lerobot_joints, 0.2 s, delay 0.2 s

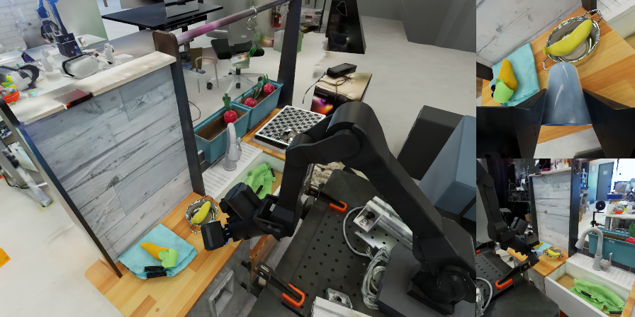R joints 9 139 50 44 0 35, 446 76 56, 69 12 -71, -27 -87 -41, 42. Camera 164 368 676, 45 -61 -65, -80 -59 0
{"j1.pos": 9.4, "j2.pos": 139.3, "j3.pos": 50.3, "j4.pos": 43.5, "j5.pos": -0.4, "j6.pos": 35.5, "grip.pos": 49}

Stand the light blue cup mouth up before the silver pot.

{"j1.pos": 6.5, "j2.pos": 135.8, "j3.pos": 49.4, "j4.pos": 39.5, "j5.pos": -3.3, "j6.pos": 79.1, "grip.pos": 46}
